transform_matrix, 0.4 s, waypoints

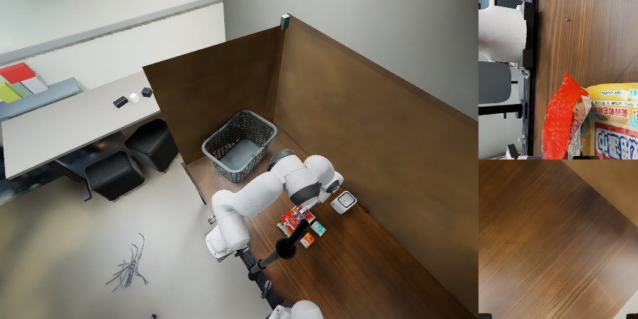R 249 -526 423, 4 0 -100, -74 -67 -3, 78. L 389 111 119, -87 -9 -49, 48 5 -87, 15. Camera -80 52 1201, 29 43 -85, 83 -56 0
right matrix: 0.672 -0.739 0.043 0.249 -0.740 -0.672 0.001 -0.526 0.028 -0.033 -0.999 0.423; gripper: 0.078
left matrix: -0.106 0.485 -0.868 0.389 0.994 0.053 -0.092 0.111 0.001 -0.873 -0.488 0.119; gripper: 0.015

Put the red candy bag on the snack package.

right matrix: 0.660 -0.752 -0.001 0.247 -0.752 -0.660 0.001 -0.537 -0.002 0.001 -1.000 0.422
left matrix: -0.132 0.497 -0.857 0.393 0.991 0.061 -0.117 0.099 -0.006 -0.865 -0.501 0.116; gripper: 0.000
